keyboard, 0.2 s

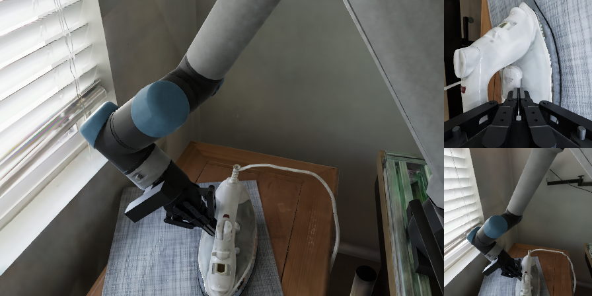R -18 547 502, 65 75 -13, -75 66 9, 1. Camera 621, 0 58 81, 100 0 0

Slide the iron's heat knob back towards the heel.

> a5 r5 s1 x1
